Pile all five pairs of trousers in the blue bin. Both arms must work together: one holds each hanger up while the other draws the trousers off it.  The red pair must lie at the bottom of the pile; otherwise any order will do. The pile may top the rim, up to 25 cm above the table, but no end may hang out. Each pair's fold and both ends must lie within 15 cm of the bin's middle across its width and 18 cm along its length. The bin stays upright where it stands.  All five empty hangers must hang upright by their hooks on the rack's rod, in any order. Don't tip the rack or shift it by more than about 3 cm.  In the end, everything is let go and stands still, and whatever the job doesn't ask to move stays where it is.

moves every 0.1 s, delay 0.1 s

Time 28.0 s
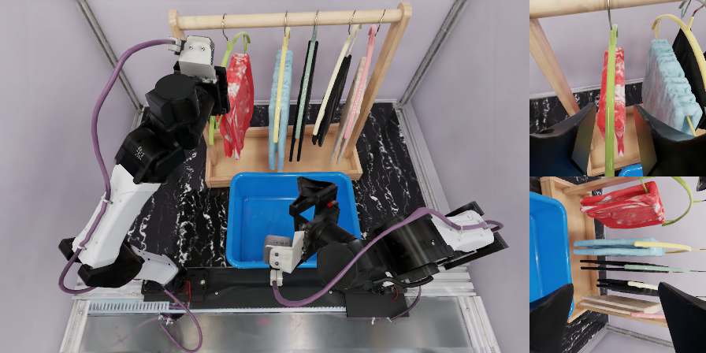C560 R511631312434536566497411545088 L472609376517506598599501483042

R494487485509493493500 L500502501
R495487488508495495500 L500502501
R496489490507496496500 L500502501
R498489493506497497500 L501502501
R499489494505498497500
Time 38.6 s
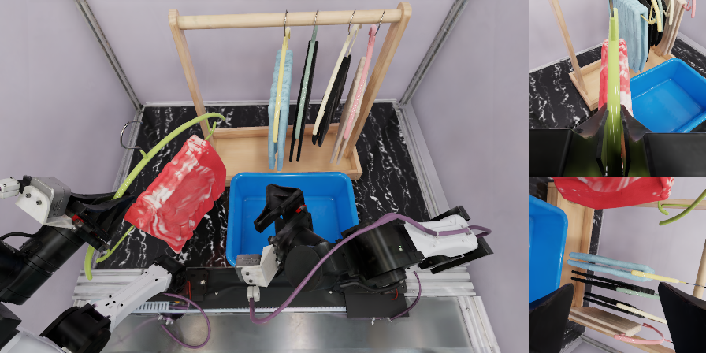C560 R500633311433541562480410538088 L440614306553507585585499447011

L533510471499517503491
L536509470498520500491
L539508467497520497491
L541509466496520496491
L539507486492519495491
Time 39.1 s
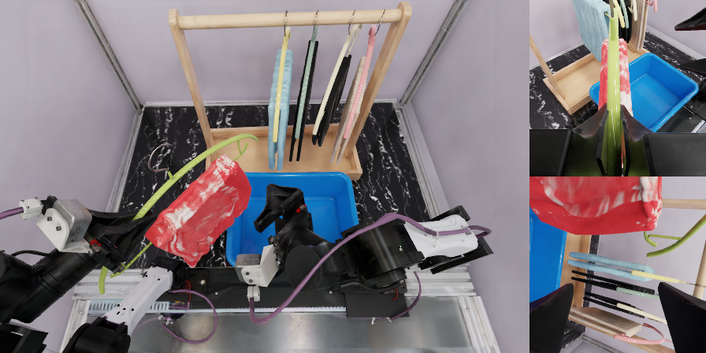C560 R500633311433541562481410539088 L452614298565506576576498435010

L537504505488521494491
L532502519487520495491
L526500533487517495491
L521499543487514496491
L518501545487513496491
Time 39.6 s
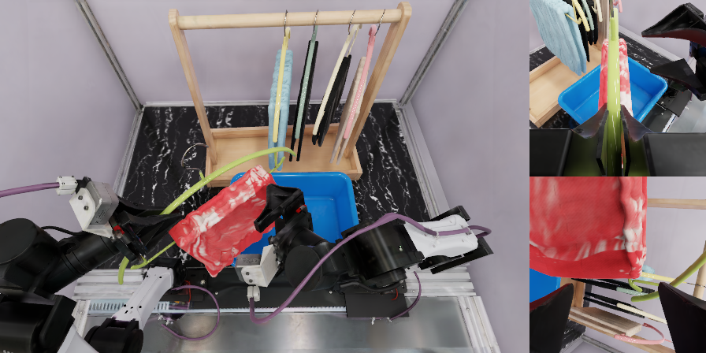C560 R500633311433541562481410539088 L462614305579510560561486422011

L514501533490510497491
L513503528490511496491
L511505522491510496491
L511506518491511495491
L513508513491513496491
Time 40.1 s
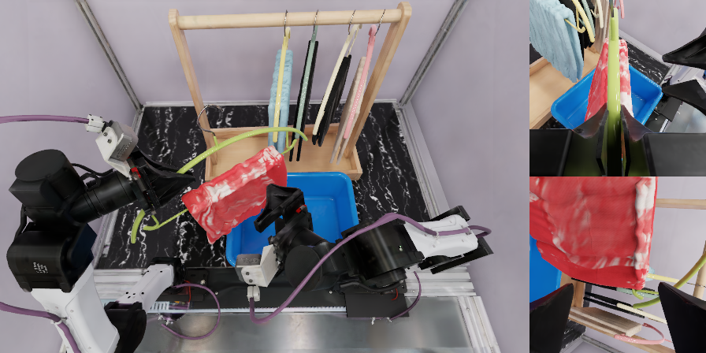C560 R500633311433541562481410539088 L465614322583512555556477420010

L513508507490513496491
L510506503491510496491
L509508500489509494491
L509510497487509493491
L509511496484510492491
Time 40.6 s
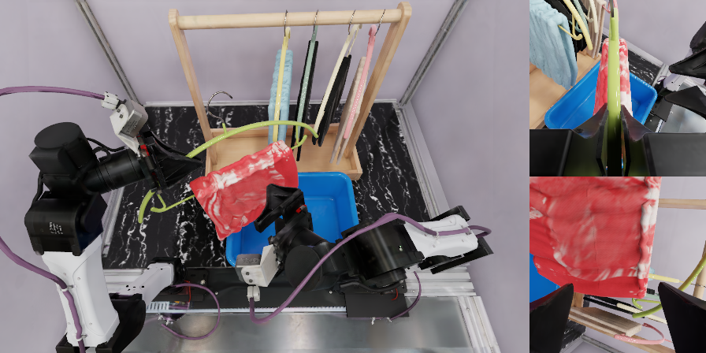C560 R500633311433541562481410539088 L468615328588511547548471417011

L508509495484509492491
L508510491483509491491
L507512488481509490491
L505512486483508492491
L503508485487506494491
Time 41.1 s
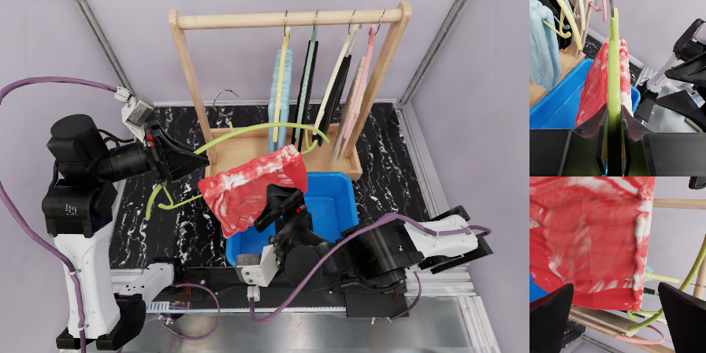C560 R500633311433541562481410539088 L470617330592508539539457418010

L502504484491505497491
L502506486491504498491
L501508488490503498491
L501508489490502498491
L501508490491502499491
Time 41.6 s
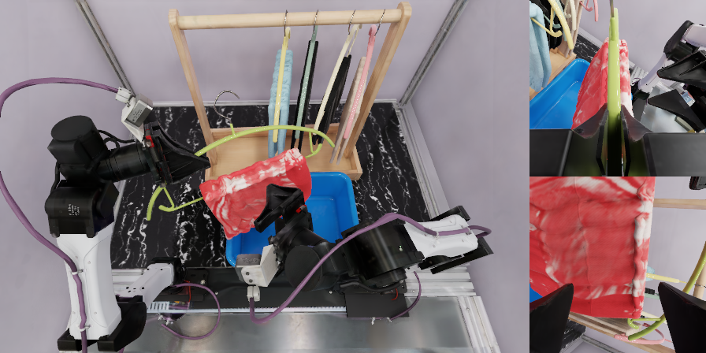C560 R500633311433541562481410539088 L471616328593506536535455418010

L500508492492502499491
L500508496493501500491
L500507498494500500491
L500505500496500500491
L500503501
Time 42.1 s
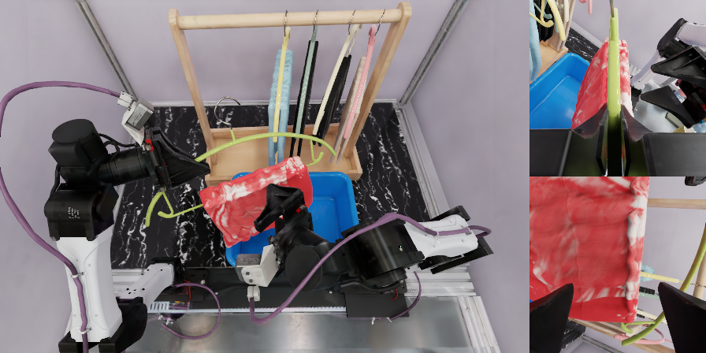C560 R500633311433541562481410539088 L471618326594508534533450420010

hold
hold
hold
hold
hold
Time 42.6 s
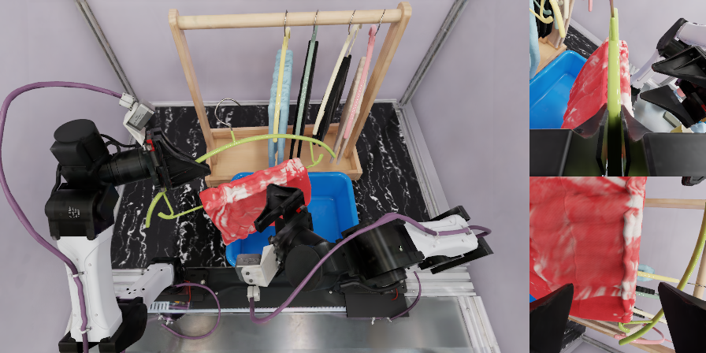C560 R500633311433541562481410539088 L471618326594508534533449421010

hold
hold
hold
hold
hold
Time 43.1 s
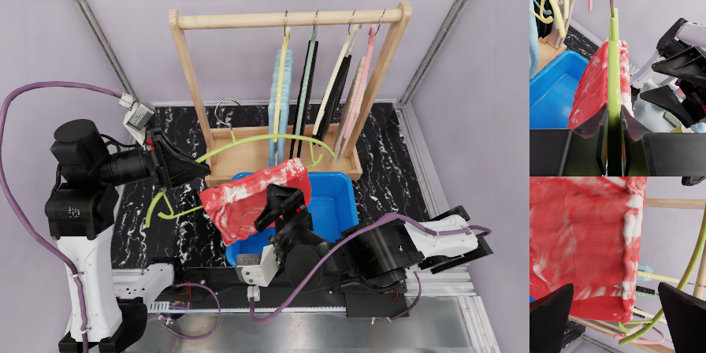C560 R500633311433541562481410539088 L471618326594508534533449421010

hold
hold
hold
hold
R495501512495499499500
R490503524491498498500
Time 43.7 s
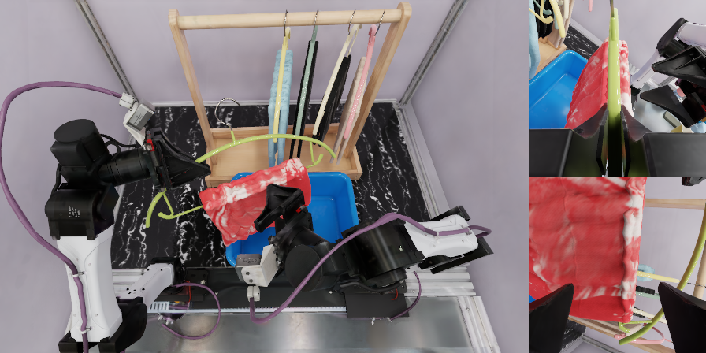C560 R500632312433541562481410539088 L471618326594508534533449421010

R483508534488497496500
R477515533488494494500
R476518515491491494500
R475524511492489494500
R475525511493489496500
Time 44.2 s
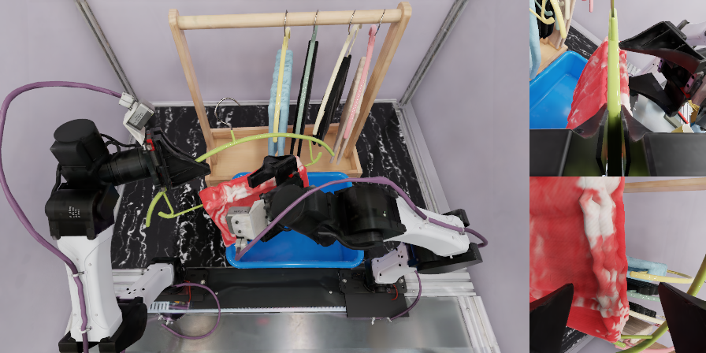C560 R497634327438549561482415550088 L471618327593508535534449421011

R476525514494491497500
R477527516496492497500 L500500498
R479519506498492498500 L500500498
R481513500499492500500 L500500497
R484506496499493501460 L501500497
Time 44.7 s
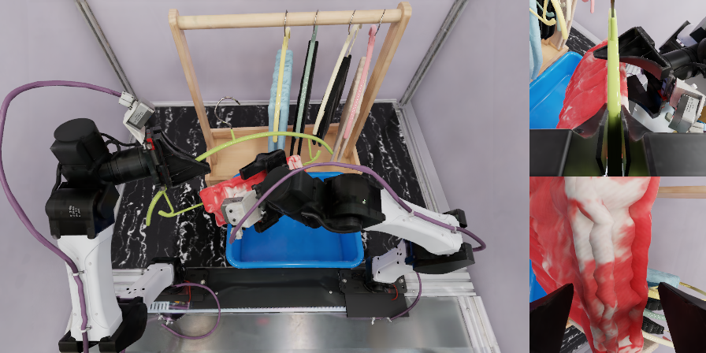C560 R495641333438555556477419554088 L470618327593508535534450421011

R485505495499494501460 L501500497
R487502496500495502460 L501501497
R488501497500495502460 L500501498
R489501497500495501460 L500501498
R489501497500496501460 L500501498
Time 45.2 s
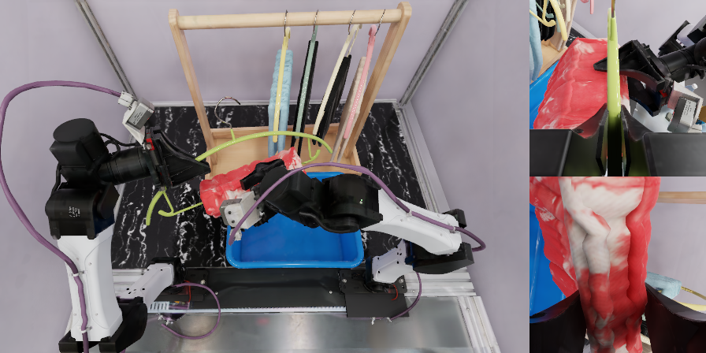C560 R494642333437555555477419555051 L471618327593508535534450420011

R490501497500496501460 L501501498
R493500495504497502490 L502504500492500497491
R495499492507498504490 L503507502485500494491
R497498488509498505490 L504510503478500492491
R499492485511498506490 L506509504476500490491
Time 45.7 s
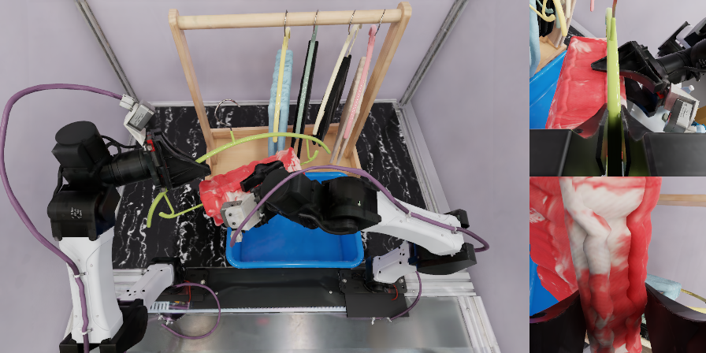C560 R493644332436553556476418552051 L471620327593508535533442426011

R500488484512498507490 L508508504476500489491
R502486483513499508490 L509509504476500488491
R501484483513499508490 L510507503478500489491
R499482484512498508490 L510506503479500491491
R497481485511497507490 L510506504481499492491
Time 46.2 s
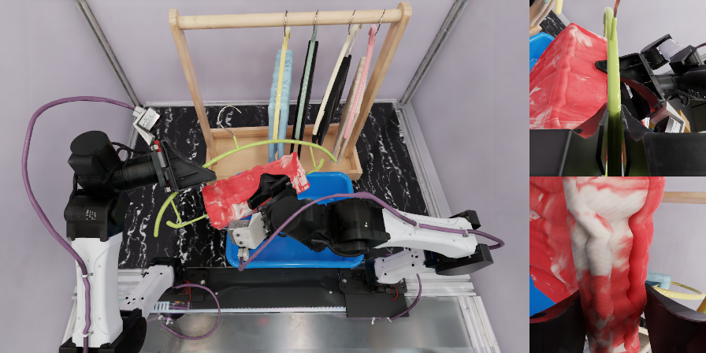C560 R497645327435543562480411541050 L473624326594505533525422442011

R496483485510497507490 L510508505481499492491
R496483481510497508490 L511513505478499492491
R496482478511496509490 L513515505476499491491
R496480475509495508490 L513512507480498493491
R496478473506494507490 L511510509485498496491
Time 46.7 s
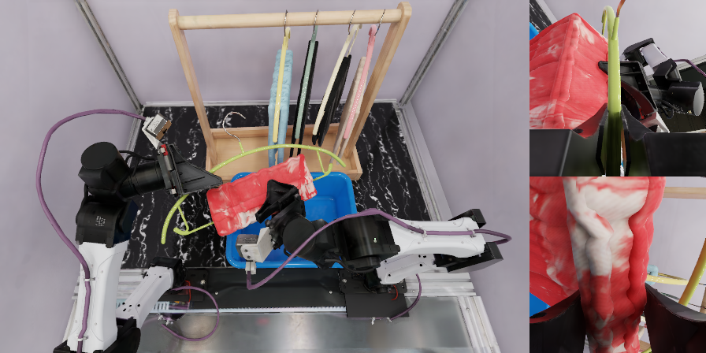C560 R500644323434534567483406531050 L476627324595501532516411458011

R499477464504494506490 L509507511490498498491
R503479456502494505490 L507509514493497500491
R508481460500495504490 L505509516495496500491
R518482464 L503509519498494501491
R530484472501504500490 L503509521499493501491
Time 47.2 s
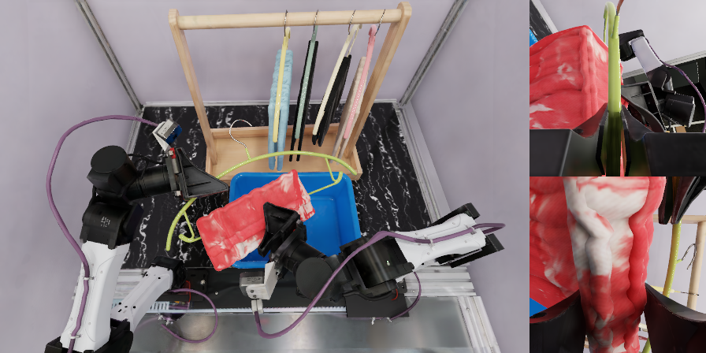C560 R497639306424529558485405527050 L479628322596502527511407466011

R534486478502507499490 L502507519501493501491
R533484481502505499490 L502509520502493501491
R530483483501503499490 L501511522503492501491
R525483495502503498490 L499524524507492502491
R521482507503504498490 L497533525512492503491
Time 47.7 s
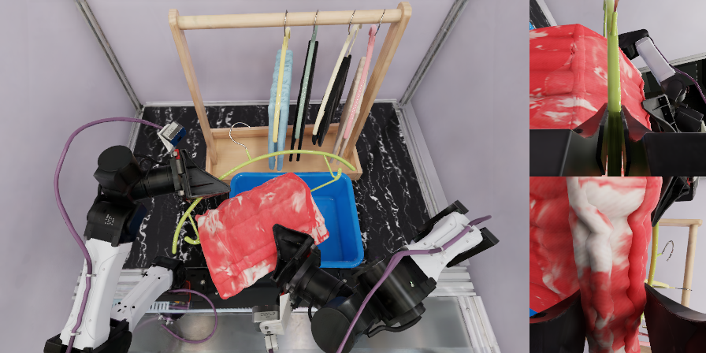C560 R502634294423529557485405528050 L480632323597504526512406469011

R518486512503504499490 L497529524512492503491
R516484513504503499490 L496529523517493505491
R514482514504502499490 L495529522522493506491
R514482514504502500490 L496525520521494505491
R514478514504501502490 L496529520523494506491
